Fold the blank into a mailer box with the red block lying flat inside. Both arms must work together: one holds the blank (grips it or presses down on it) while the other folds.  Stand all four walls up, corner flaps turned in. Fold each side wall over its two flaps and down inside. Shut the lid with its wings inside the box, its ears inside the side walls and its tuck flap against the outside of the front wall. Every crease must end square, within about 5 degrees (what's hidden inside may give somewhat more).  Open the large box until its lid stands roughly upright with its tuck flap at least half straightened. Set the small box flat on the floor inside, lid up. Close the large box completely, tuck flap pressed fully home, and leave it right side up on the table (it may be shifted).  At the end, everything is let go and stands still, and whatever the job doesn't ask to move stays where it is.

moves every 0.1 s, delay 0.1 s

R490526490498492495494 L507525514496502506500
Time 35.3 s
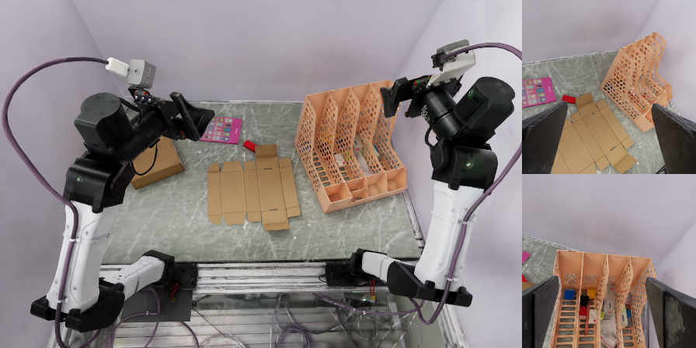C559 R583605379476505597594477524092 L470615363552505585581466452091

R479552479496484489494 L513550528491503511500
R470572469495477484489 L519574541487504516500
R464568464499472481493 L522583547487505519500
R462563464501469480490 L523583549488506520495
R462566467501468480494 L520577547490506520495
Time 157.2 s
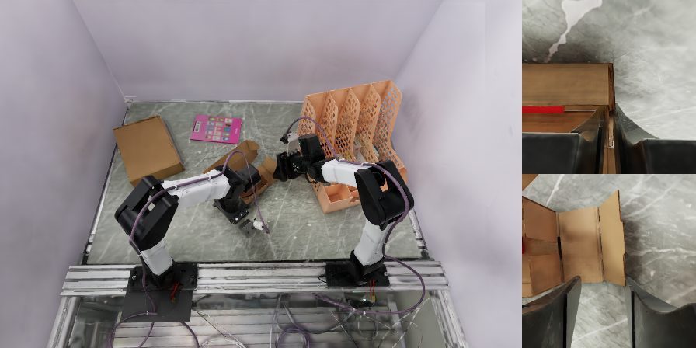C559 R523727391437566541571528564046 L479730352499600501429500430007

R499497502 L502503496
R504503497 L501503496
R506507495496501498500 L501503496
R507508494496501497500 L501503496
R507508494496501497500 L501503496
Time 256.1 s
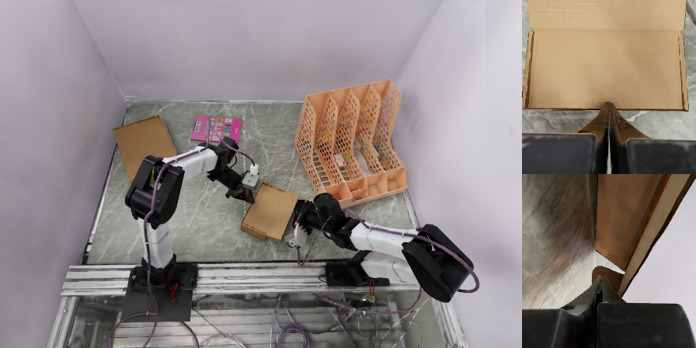C559 R536726356436561547437424513000 L504721355578552464460497408000

R500502499 L499503501
R500502499 L499503501
L499503501
L499503501
R500502501 L499503501
R501502503 L499503501
R501502505 L499503501
R500501506 L499503501
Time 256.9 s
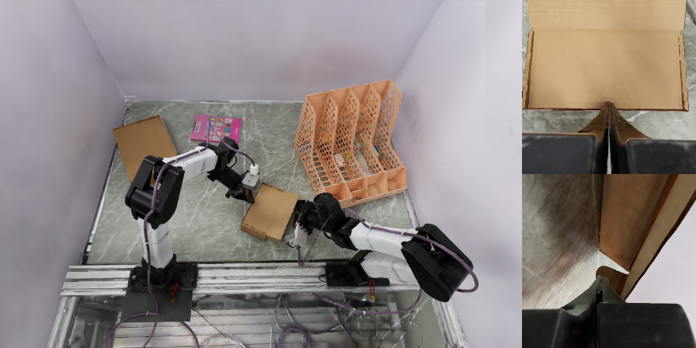C559 R537728357437562546436424515000 L504721355578552464460497408000

R498498505 L499503502
R496495505 L499503501
R494493504503499502500 L499503501
R494493504503499502500 L499503502
R495493504503499502500 L499503501
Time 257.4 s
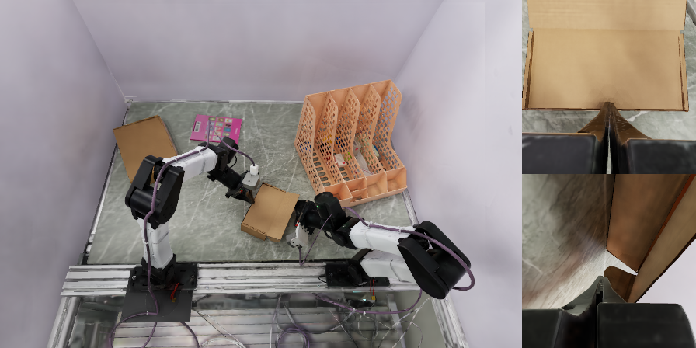C559 R538729357438564545435426516000 L504721355578552464460497408000

R496493505503499502500 L499503501
R496494504 L499503502
R496495503 L499503501
R497497502 L499503501
R499498501 L499503501
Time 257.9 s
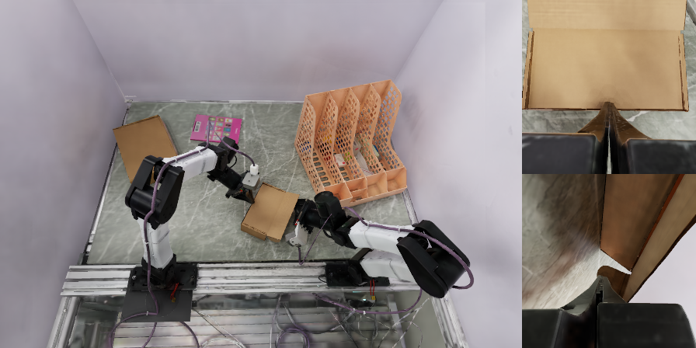C559 R537728358437562546436424514000 L504721355578552464460497408000

L499503501
L499503502
L499503501
R501501501 L499503501
R502501502 L499503501
R502501502 L499503501
R501501502 L499503501
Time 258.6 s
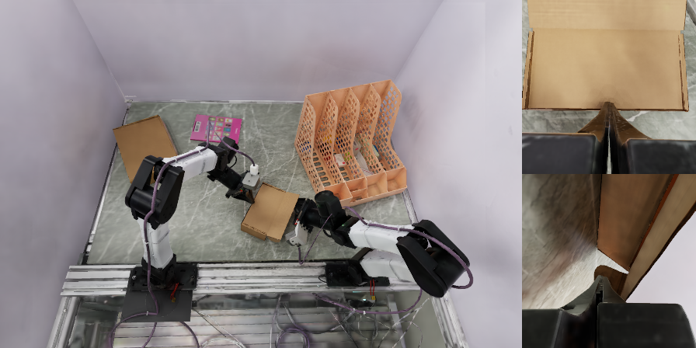C559 R537727358436561546437424513000 L504721355578552464460497408000

L499503501
L499503501
L499503501
L499503501
L499503501
L499503501
L499503501
L499503501
R501500500 L499503501
R501500501 L499503501
L499503501
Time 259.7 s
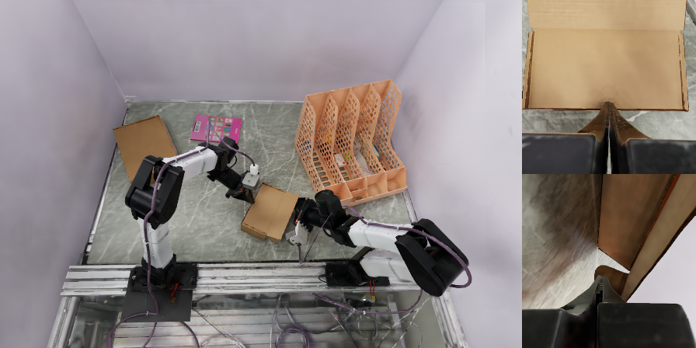C559 R537728359436561546436424513000 L504721355578552464460497408000

L499503501
L499503502
L499503501
L499503501
L499503501
L499503501
L499503501
R507500493 L499503501
R514500485 L499503501
R522494473494504502500 L499503502
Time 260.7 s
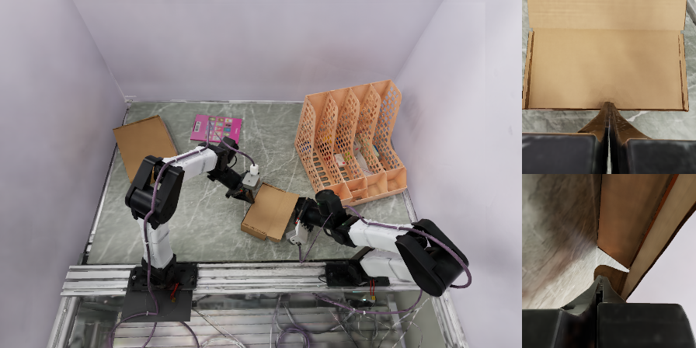C559 R537726359436560547437423512000 L504721355578552464460497408000

R528497461486507503500 L499503501
R525508462483507501500 L499503501
R518518462474510501500 L499503501
R511523464468513500500 L499503501
R504512466467516502500 L499503501
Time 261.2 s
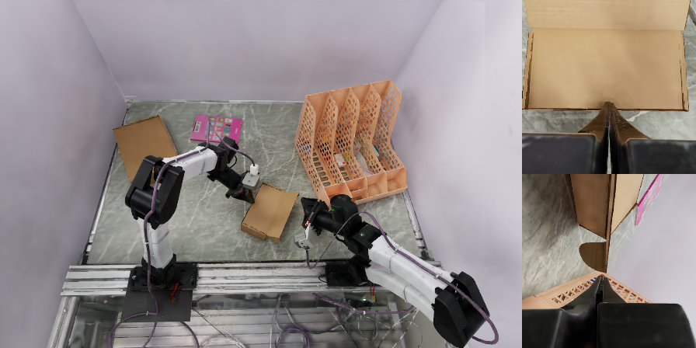C559 R542716352432555549446418518000 L504721355578552464460497408000

R500494473470520505500 L499503501
R501492478471523506500 L499503501
R502495479470525505500 L499503502
R499503480470525505500 L499503501
R494506481471525504500 L499503501
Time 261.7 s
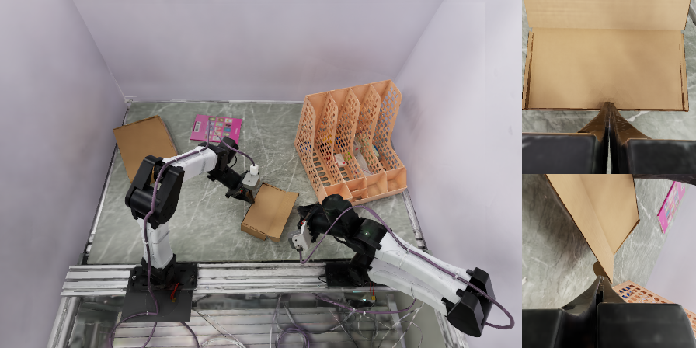C559 R537710342433562539458424549000 L504721355578552464460497408000

R490510484474525504500 L499503502
R489510487478524504500 L499503501
R490509491482522505500 L499503501
R496505497488518504500 L499503501
R494501499492515505500 L499503501
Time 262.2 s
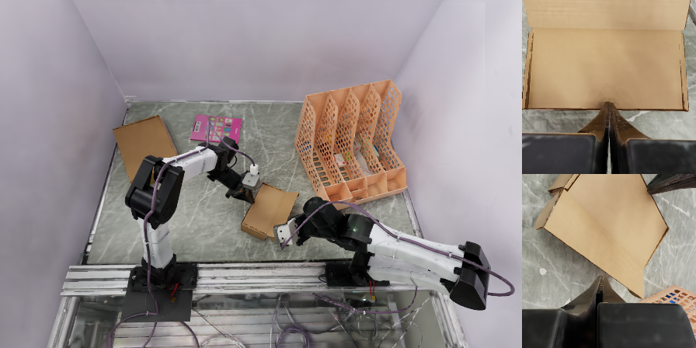C559 R531712335438572532472442576000 L504721355578552464460497408000

R492498500494513505500 L499503501
R490497499495511505500 L499503501
R490497500495510505500 L499503501
R491497500495510505500 L499503501
R491497500495509504500 L499503502
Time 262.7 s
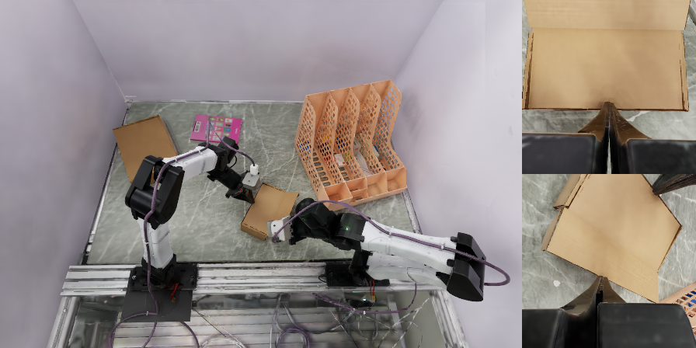C559 R528714334440573532482449584000 L504721355578552464460497408000

R490497499496509504500 L499503502
R493497501498508504500 L499503501
R496497501499506503500 L499503501
R499497503500505502500 L499503501
R500497503501504502500 L499503501
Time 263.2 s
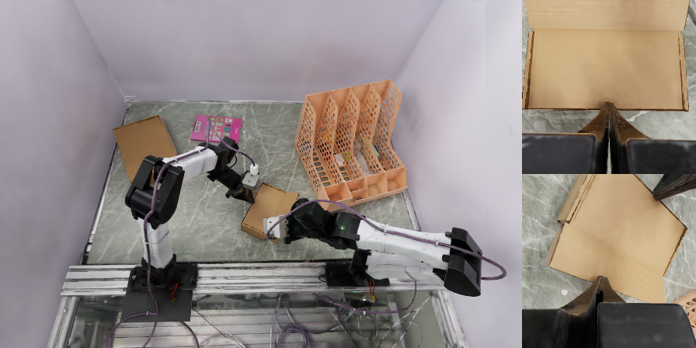C559 R525714333439573531488453587000 L504721355578552464460497408000

R500497503501504501500 L499503501
R500497503501504501500 L499503501
R500497502501503501500 L499503501
R500498501 L499503502
L499503501
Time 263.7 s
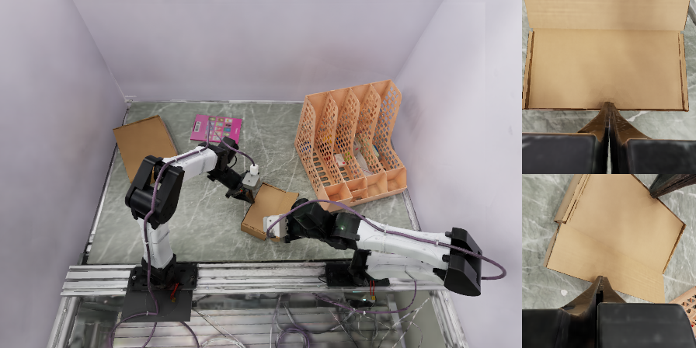C559 R525713334440573533491452587000 L504721355578552464460497408000

L499503501
L499503501
L499503501
R502505499 L499503502
R504510499 L499503501
R505512499 L499503501
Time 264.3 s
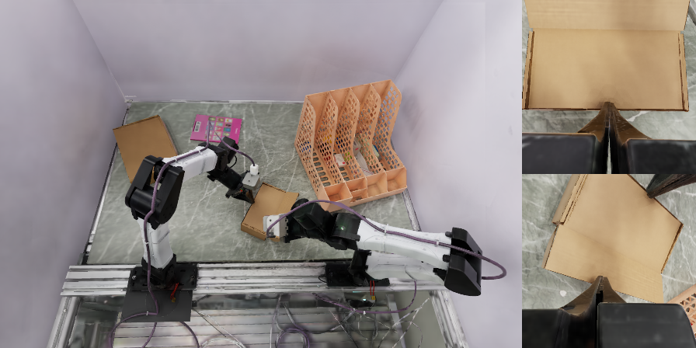C559 R525713334439572534492452587000 L504721355578552464460497408000

R508518498 L499503501
R510522497499500497500 L499503501
R510523497499500497500 L499503501
R509520497499500497500 L499503501
R508519498 L499503501
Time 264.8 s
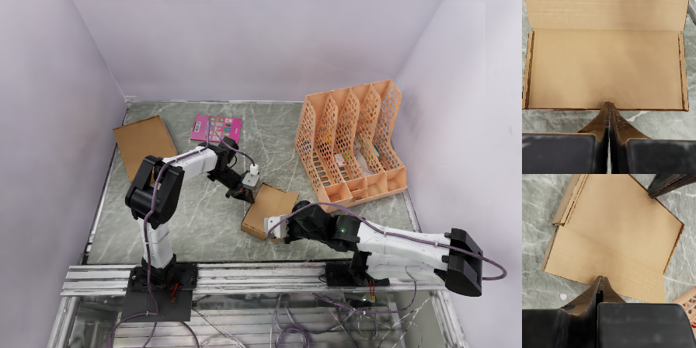C559 R525715334438570535493451587000 L504721355578552464460497408000

R508519498 L499503501
R508520498499500497500 L499503501
R509519498498500497500 L499503502
R508517498498500497500 L499503501
R508516498498500496500 L499503501
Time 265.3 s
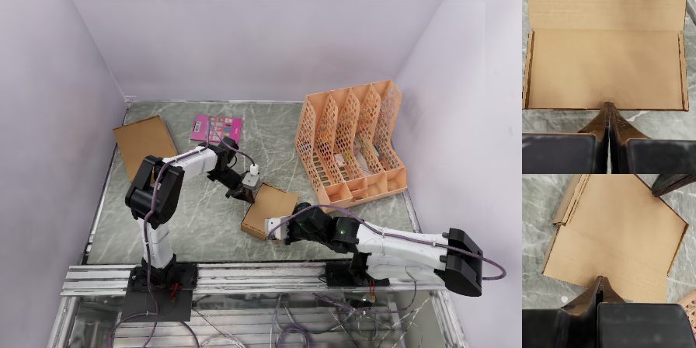C559 R525716334437569535493450587000 L504721355578552464460497408000

R508516497498499496500 L499503501
R509516497498499496500 L499503501
R509516497498500496500 L499503501
R508514497498499496500 L499503501
R505509498499499497500 L499503501
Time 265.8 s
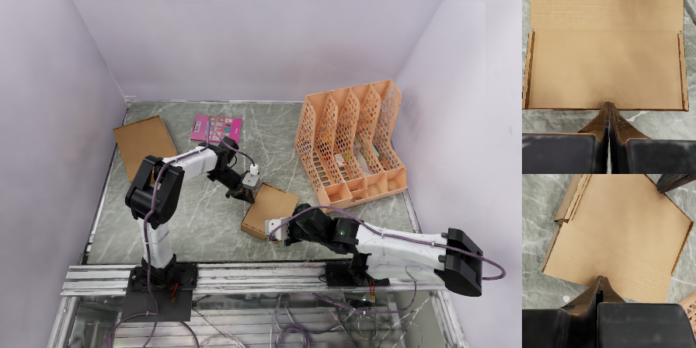C559 R526719334438571535493451587000 L504721355578552464460497408000

R502504500 L499503501
R501502499 L499503501
L499503501
L499503501
L499503501
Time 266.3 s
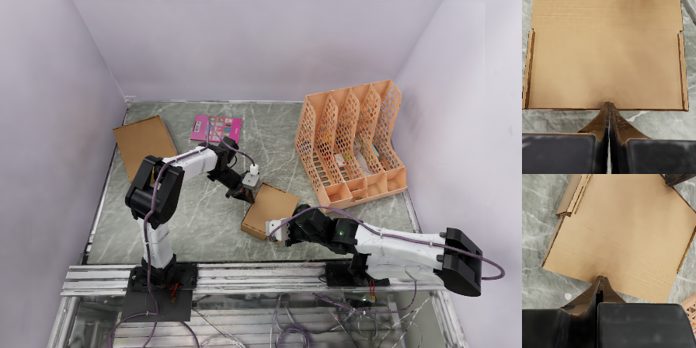C559 R527720334439572534492452587000 L504721355578552464460497408000

R500502500 L499503501
R500503500 L499503501
R500505500 L499503501
R499504501 L499503501
R497503501 L499503501
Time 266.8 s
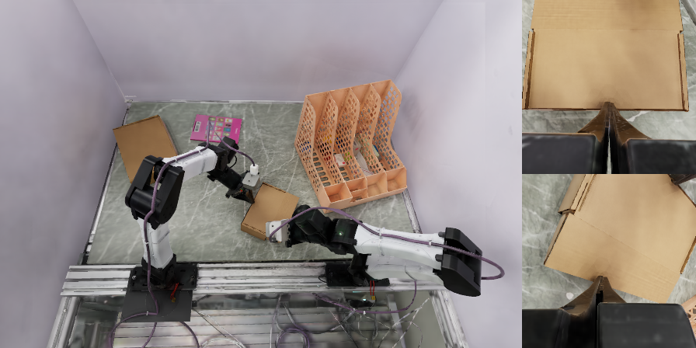C559 R528721333440573534491452587000 L504721355578552464460497408000

R497503501 L499503501
R497501501 L499503501
R497499501 L499503501
R497498502 L499503501
R497498502 L499503501
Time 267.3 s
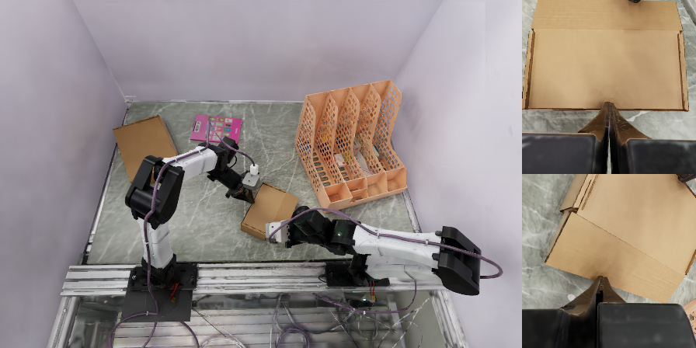C559 R528723333440573534491452587000 L504721355578552464460497408000

R497498502 L499503501
R498498501 L499503502
R499498501 L499503501
L499503501
L499503501
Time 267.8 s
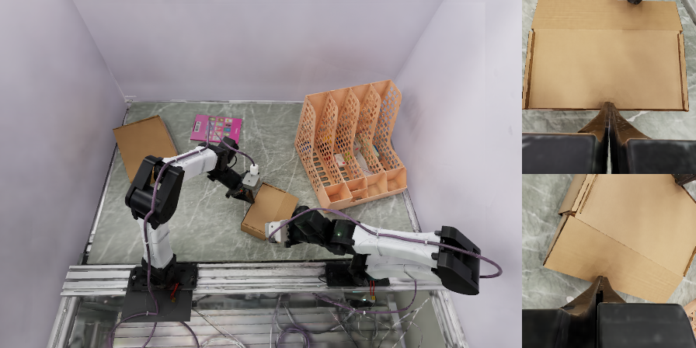C559 R527723334440572534491452587000 L504721355578552464460497408000

R498501501 L499503501
R497503501 L499503501
R497505501 L499503501
R497506501 L499503501
R499505501 L499503501
R499504501 L499503502
R500502500 L499503501
